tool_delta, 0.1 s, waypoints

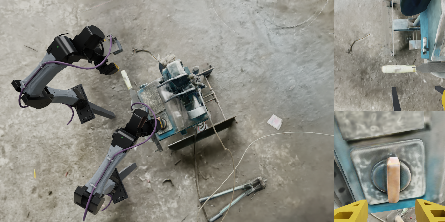R -58 1063 55, 51 83 22, 81 -55 21, 39. L -235 931 339, 43 88 18, 40 -1 -92, 93. Camera 1962, 0 99 12, 100 0 0

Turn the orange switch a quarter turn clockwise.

R503504498499499500501 L500500500
